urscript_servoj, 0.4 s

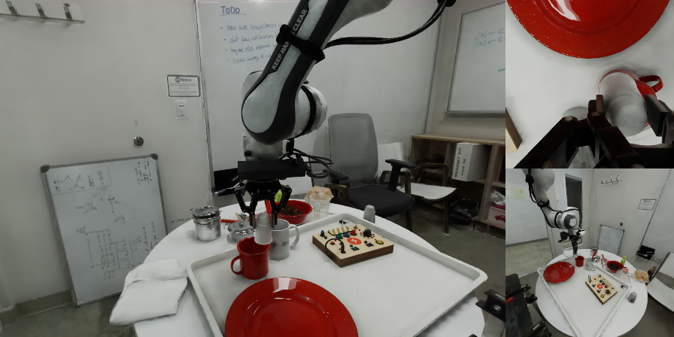R joints 19 40 0 -109 0 150 45, 592 211 174, 1 1 -100, 43 90 1, 39. Camera 122 488 450, 85 -46 -25, -48 -88 -4
servoj([0.3393, 0.7026, 0.0009, -1.9015, -0.0081, 2.6143, 0.7922])
rq_move(136)

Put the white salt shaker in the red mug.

servoj([0.3239, 0.8185, 0.0025, -1.7170, -0.0055, 2.5372, 0.7714])
rq_move(255)
